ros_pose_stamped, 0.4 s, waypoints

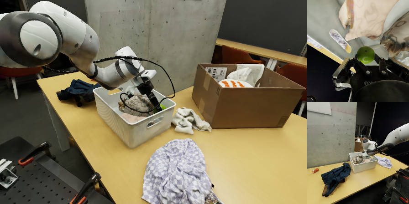R 812 -84 126, 19 -54 -82, 72 65 -26, 65. Camera 159 -423 616, 74 43 -52, 53 -84 7
pose: {position: {x: 0.8125, y: -0.0836, z: 0.1256}, orientation: {x: 0.353, y: 0.886, z: -0.227, w: 0.199}}
gripper: {position: 0.0654}

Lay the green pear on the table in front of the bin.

pose: {position: {x: 0.7607, y: -0.0358, z: 0.2326}, orientation: {x: 0.340, y: 0.891, z: -0.229, w: 0.196}}
gripper: {position: 0.0253}
